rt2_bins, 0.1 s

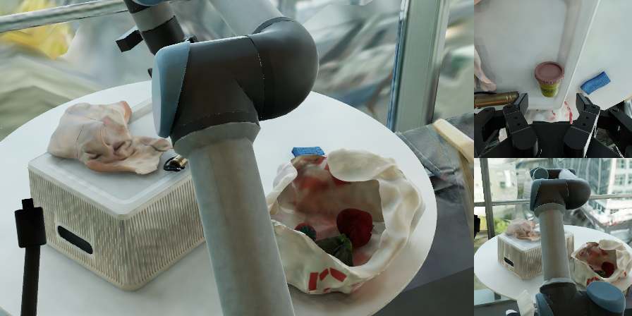R 740 107 231, -22 -37 -90, 72 -68 10, 68. Camera -566 323 939, 82 -19 -55, -23 -97 0

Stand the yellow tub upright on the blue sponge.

0 128 128 128 128 128 128 52
